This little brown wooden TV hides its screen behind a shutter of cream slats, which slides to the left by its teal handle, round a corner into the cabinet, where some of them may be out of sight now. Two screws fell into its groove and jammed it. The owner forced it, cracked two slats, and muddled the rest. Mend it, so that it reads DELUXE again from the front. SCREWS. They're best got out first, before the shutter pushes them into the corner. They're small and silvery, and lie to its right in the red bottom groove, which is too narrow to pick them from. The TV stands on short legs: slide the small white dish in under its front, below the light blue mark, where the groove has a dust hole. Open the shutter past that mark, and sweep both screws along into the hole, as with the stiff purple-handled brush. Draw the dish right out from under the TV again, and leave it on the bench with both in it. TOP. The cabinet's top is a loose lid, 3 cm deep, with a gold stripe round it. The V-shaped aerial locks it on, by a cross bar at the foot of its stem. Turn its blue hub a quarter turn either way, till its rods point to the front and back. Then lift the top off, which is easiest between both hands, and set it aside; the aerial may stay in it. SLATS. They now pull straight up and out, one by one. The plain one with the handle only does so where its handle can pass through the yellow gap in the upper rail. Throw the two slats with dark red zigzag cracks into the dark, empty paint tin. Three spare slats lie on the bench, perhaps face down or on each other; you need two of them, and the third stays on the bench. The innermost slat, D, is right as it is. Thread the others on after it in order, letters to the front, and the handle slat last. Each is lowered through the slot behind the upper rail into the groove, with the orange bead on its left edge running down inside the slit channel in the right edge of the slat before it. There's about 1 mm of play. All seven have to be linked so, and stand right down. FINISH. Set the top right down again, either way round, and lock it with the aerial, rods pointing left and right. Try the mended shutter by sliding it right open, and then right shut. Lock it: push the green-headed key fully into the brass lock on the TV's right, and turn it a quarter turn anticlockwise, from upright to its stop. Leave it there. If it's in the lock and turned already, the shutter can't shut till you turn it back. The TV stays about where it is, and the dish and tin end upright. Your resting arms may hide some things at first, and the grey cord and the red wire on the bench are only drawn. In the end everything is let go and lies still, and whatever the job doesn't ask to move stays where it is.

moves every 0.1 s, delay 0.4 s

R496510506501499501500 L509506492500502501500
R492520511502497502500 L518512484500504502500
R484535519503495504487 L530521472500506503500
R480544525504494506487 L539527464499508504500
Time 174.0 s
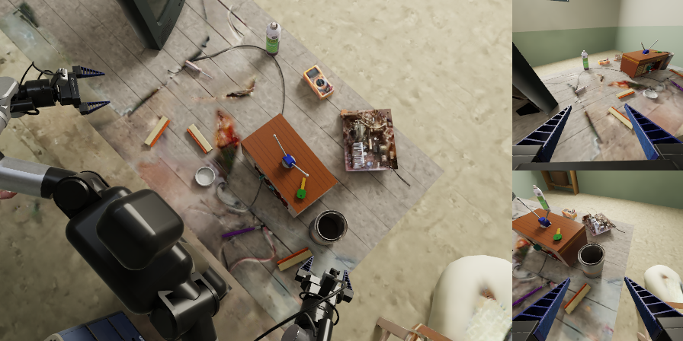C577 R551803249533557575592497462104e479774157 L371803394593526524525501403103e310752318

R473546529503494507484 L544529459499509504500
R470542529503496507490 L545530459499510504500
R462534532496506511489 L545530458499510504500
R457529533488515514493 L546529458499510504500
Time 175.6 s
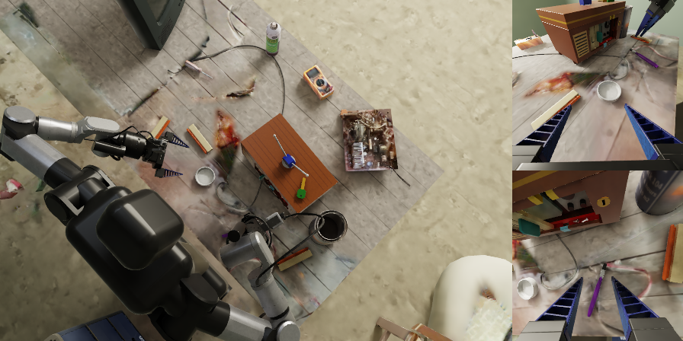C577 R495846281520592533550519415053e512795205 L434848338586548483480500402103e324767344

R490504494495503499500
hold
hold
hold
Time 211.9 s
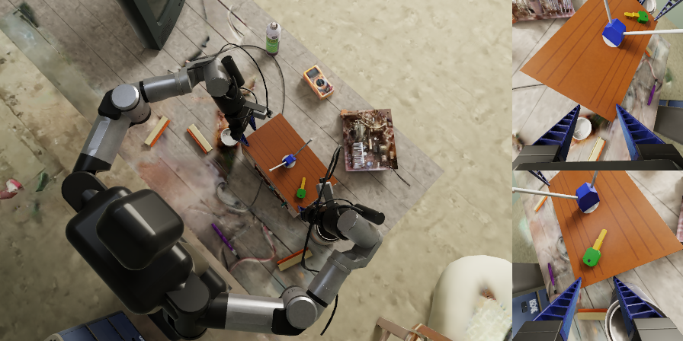C577 R537823296459581542591532526061e523766221 L493823353540581458466470411070e406763361

R495485507 L505485494
R496479508 L506479494
R497477507 L506477493
R497475507 L505475493
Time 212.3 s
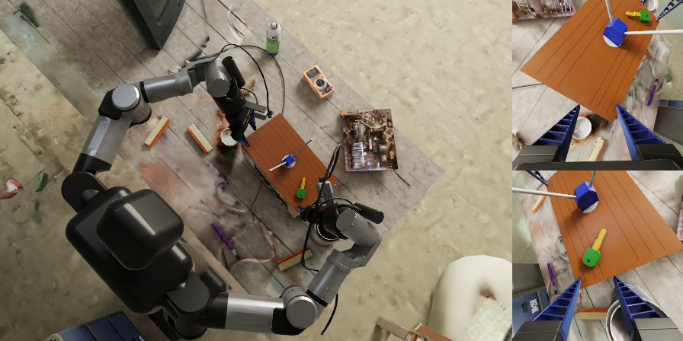C577 R537823296460582541591532525062e523766222 L493823353540582459467471410071e406763361

R496475507e500485502 L504475492
R496482507e500489501 L505483493
R496491507 L505491493
R495496506 L504496492
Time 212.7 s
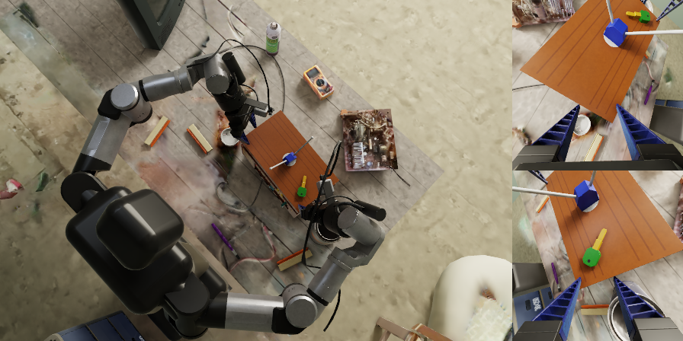C577 R537817297460582541591532526063e523763223 L493816353539582459467471410072e407760360

R495496506 L504496492
R495496506 L504496492
R495497506 L504496492
R495497506 L504496492
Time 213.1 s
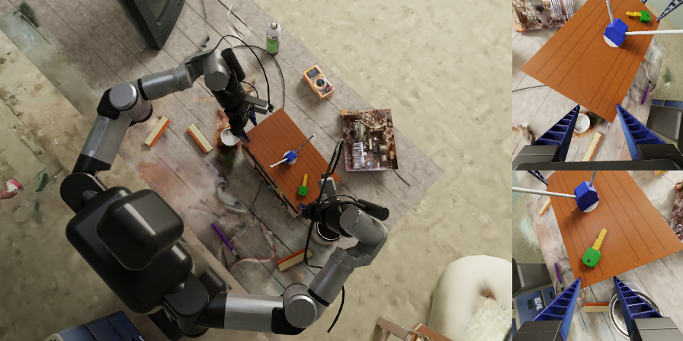C577 R537812297460582541591532525063e523760222 L494812353540582459468471410072e406758360

R495496506 L504496492
R495496506 L504496492
R495496506 L504496492
R495496506 L504496492
R495496506 L504496492
R495496506 L504496492
R486496497 L495496483
R477496488 L486496474
R467497479 L475497465499502498500
R461498473 L469498459
R458498470 L466498456499503499500
R457498469 L466497456499503499500
R457498470 L466497457499503498500
R457498470 L466497456499503498500
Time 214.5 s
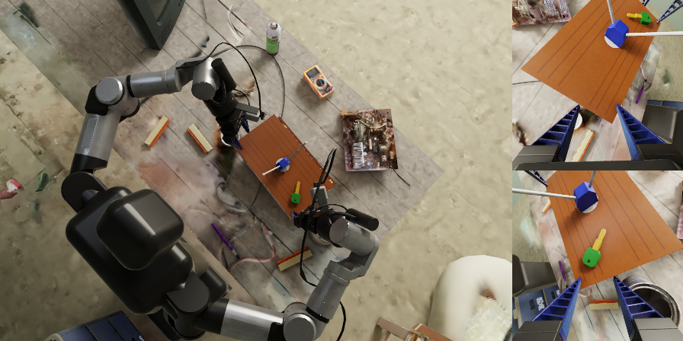C577 R529812289460582542591532525063e522758209 L486811345541582459469471410072e396758364

R458499470 L467498457
R459501471 L468499458499502498500
R464511477 L474508463499502498500
R470520482 L480517469498502498500
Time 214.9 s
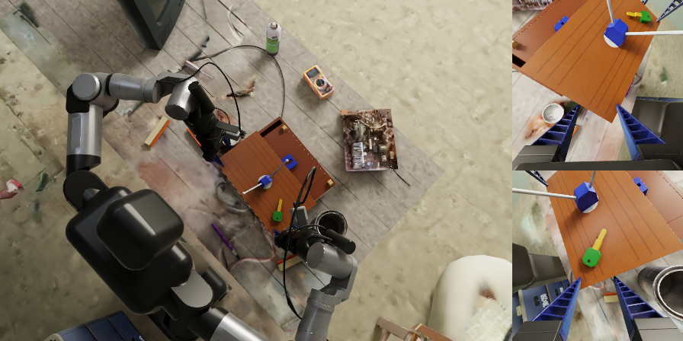C577 R515812274460582542591531525063e514748190 L471812331540582459468471410072e381757367

R477532490 L488530477498502499500
R483540496e507507503 L494539483
R486545499e513517505 L497544485497502499500
R487547500 L497545486497501499500
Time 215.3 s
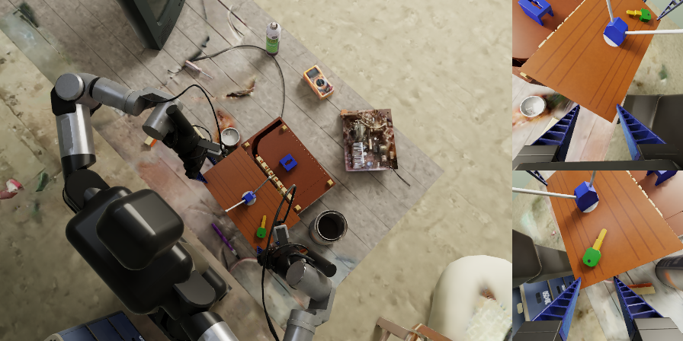C577 R503815262461582542592530526063e503735181 L458815318540582460468472410072e371756367

R487545501 L497544486497501499500
R489542501 L498541486497502499500
R492533503 L501533488497501499500
R493526504 L502525489497501498500
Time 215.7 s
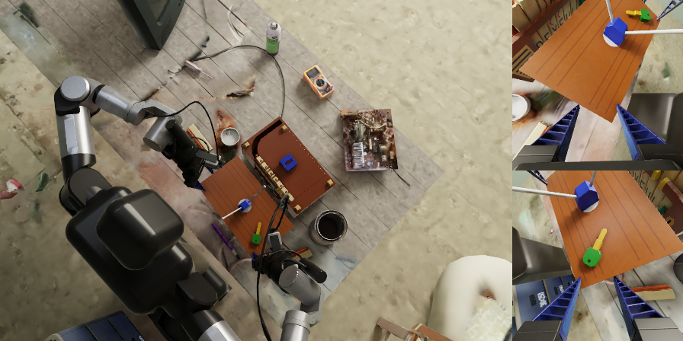C577 R499833259461582542592530526063e505737181 L455833316540582460468472410072e369764367

R494518505 L503516490498501498500
R494513505 L503512490
R495509506 L504507490498501498500
R494507506 L504504491497501498500
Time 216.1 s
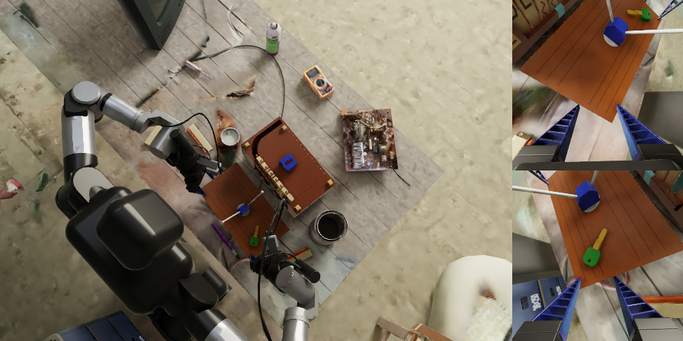C577 R497850257460582541591531527063e510748182 L453850314539583460467471410072e369773367

R494505506 L504503491497501498500
R494505505 L504503490498501498500
R495502506 L504501490
R494499506e499507498 L504498490498501498500
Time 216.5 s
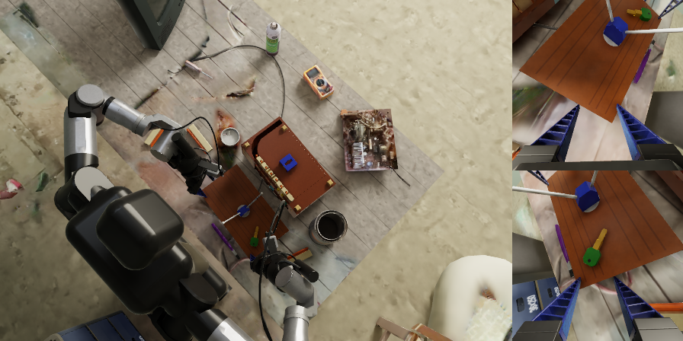C577 R497856257460582541591531526063e511753183 L453856314539583460467472410072e370777366

R494499506e499507498 L503497490497501499500
R494499506 L503497490497501499500
R494499506 L503497490
R494499506 L503497490
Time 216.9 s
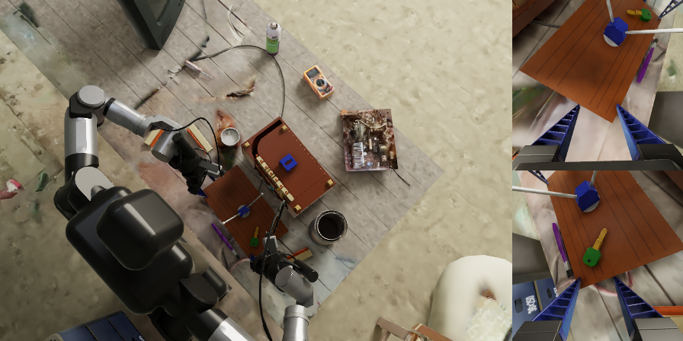C577 R497858257460582541591532526063e511755183 L453858314540583460467472410072e370778366

R494499506 L503497490
R494499506 L503497490
R494499506 L503497490
R494499506 L503497490
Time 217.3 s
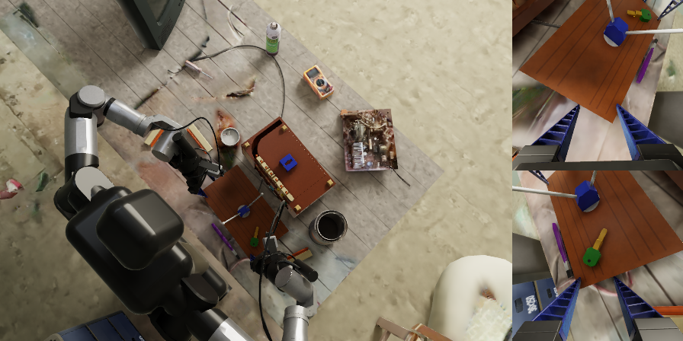C577 R497858257460582541591532526063e511756182 L453858314540582459467471410072e369778366

R494499506 L503497490
R494499506 L503497490
R494499506 L503497490
R497500502 L500498494
R500501498 L497500498
R504499493 L494497502
R507497489 L491495507
R510494488 L491494511
R509493489 L492493510
R506496493 L492494520505504502500
R502499497 L492497530509509504500
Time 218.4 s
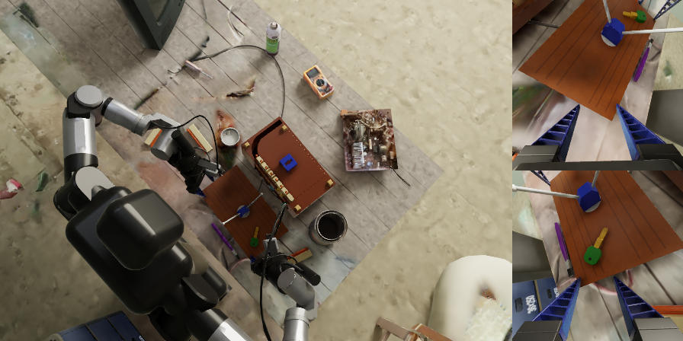C577 R498857256458580542591532528063e511755182 L452857315540581457466470411071e367778366

L492496549515515506493
L489495562519519509493
L490493567521520509492
L489493567521521509495
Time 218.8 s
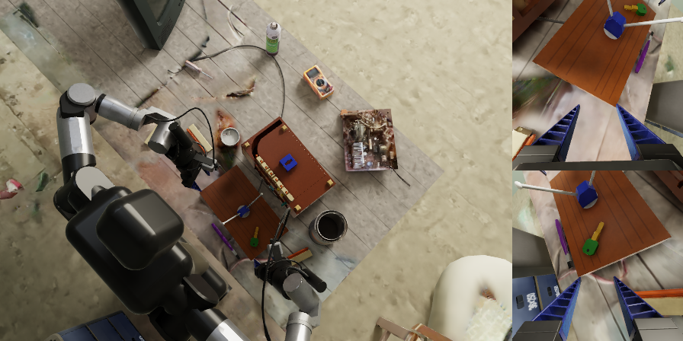C577 R501855253459581542591532527063e510751181 L448855321536584459462473412071e365774366

L489494563520520509493
L489495558518518509495
L492496543513513507495
L494497530509509504500
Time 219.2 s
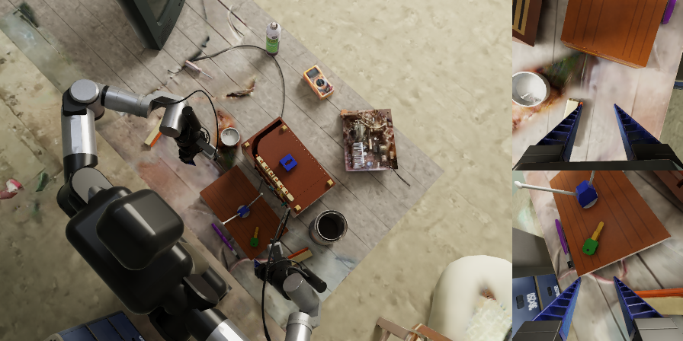C577 R501855253459581542591532527063e510751181 L443853346515596476439490421061e371769367

Re498504497 L497499514505505502500
Re498504497 L498500504
hold
hold
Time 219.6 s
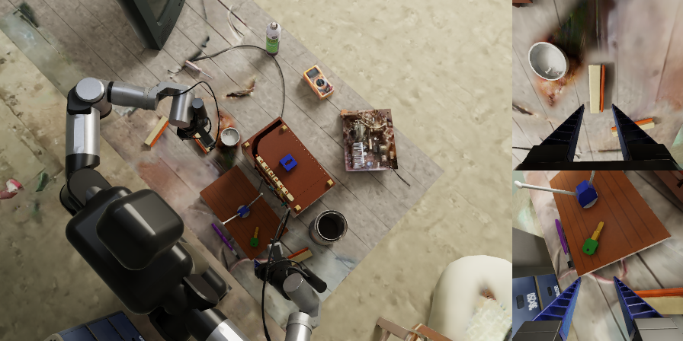C577 R501855252459581542591532527063e510751181 L439850367501600497422499437054e376767368

hold
hold
hold
hold
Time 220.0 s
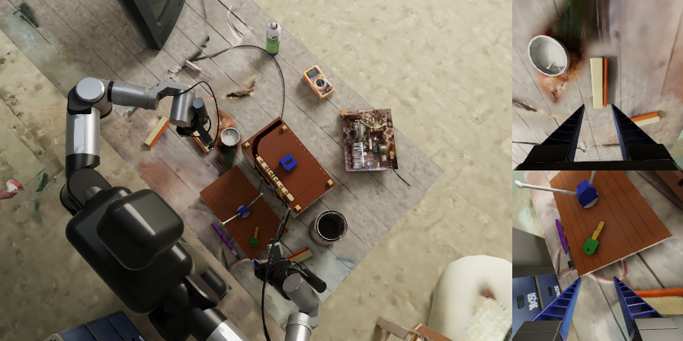C577 R501855252459581542591532527063e509752180 L439850370500600500421500439054e377767368

hold
R497488502499499500500 L499511498
R493476503498499501500 L499521496
R490459510498497502493 L497526494
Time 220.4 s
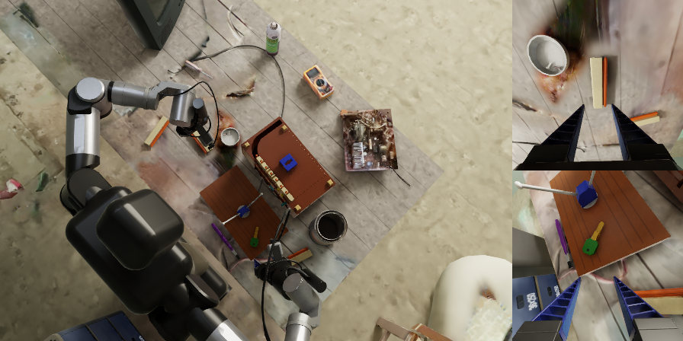C577 R501855253459581542591532527063e509751180 L438850370500600500421500439054e377767368

R486449514498495503493 L498525496
R486446525503488499492 L498522498
R486448532506481496495 L499519499
R484449535508479495493 L499510501499499500460
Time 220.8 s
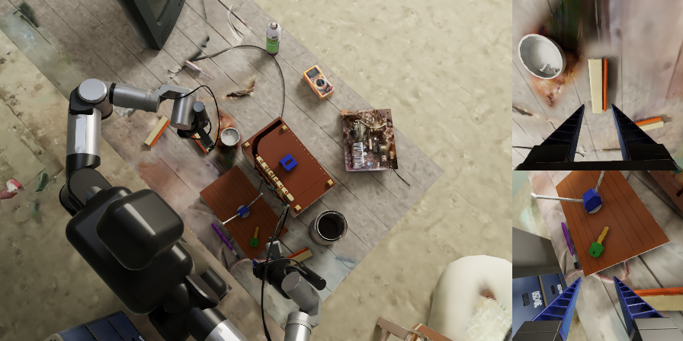C577 R498848253457581540590534527061e509748181 L438856369500600501420500439054e377769368

R483448535508480495495 L499504501499499500460
R477448530511477499493 L500501501500499500460
R474446528515474502495e520537531 L499501501500500500465
R472447523514474504492e519533538 L499501501500500500465
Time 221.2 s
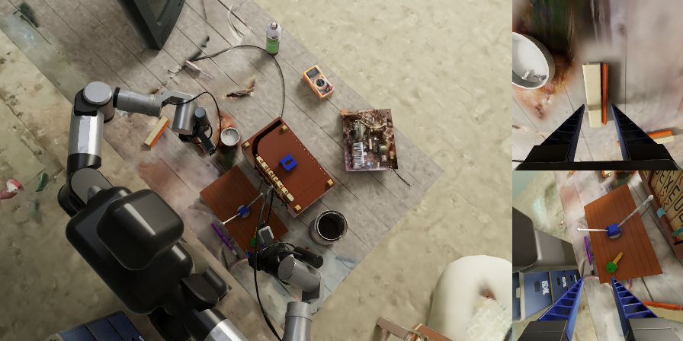C577 R492827263450580533583533545052e510746184 L438863368500600500420500440046e378774367

R469447522514475505494 L499501500500500500465
R468448521515478501494 L499490500
R468449520517480498500 L499479500
R467449520518481496495 L499468495496499497490
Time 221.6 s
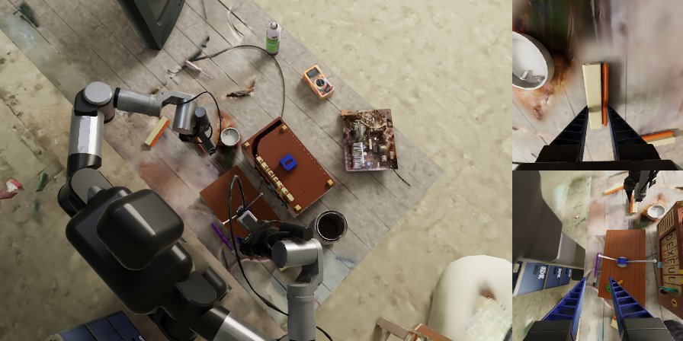C577 R481806274439575526561523576044e518758194 L438864368500600500420500439035e378774367

R466449520518481496500 L497465489491500495490
R468452518516482497500 L490460478484500492490
R470456517515484497500 L486457467477499490490
R478468512511488498500 L485454466475499489490
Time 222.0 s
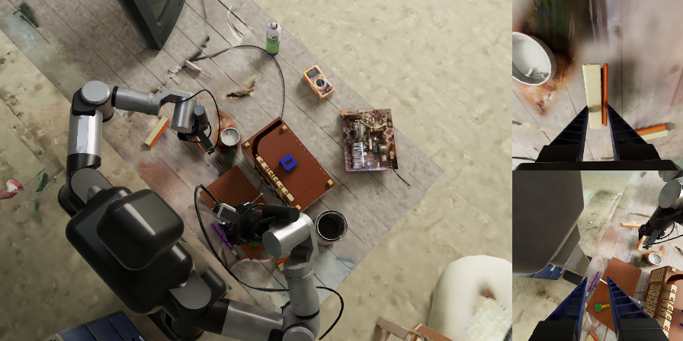C577 R467785282431570521533504594036e522762212 L437859367500600498421499439035e376771367

R486478508507492499500 L485453467475499489490
R494490505503496500500 L485451470475497489490
R498496502 L485450473475496490490
L484448476475494491490
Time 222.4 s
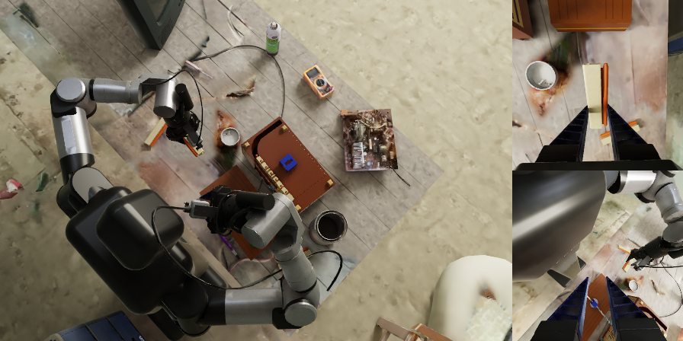C577 R455767289430569519509482598034e523756229 L433841355512595470420491441035e363765366

L486445476474493490490
L486446478475493491490e475513485
L487448478475493492490
L489449475474491499490
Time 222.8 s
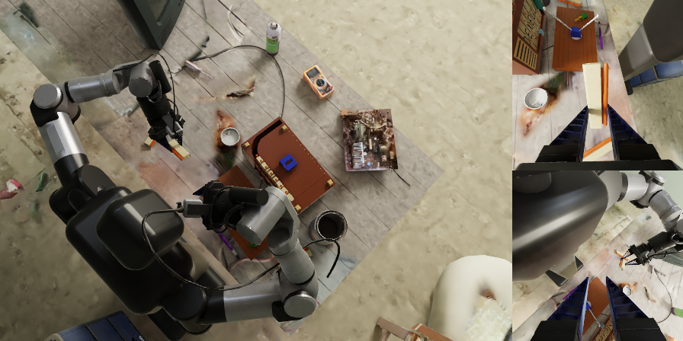C577 R452763291429568518503477597034e522754234 L427821342526574439420481443035e349767362

L489452473474490506490e481513485
L491457475476491507490e483517484
L493461476478492505490
L495472482485494504490
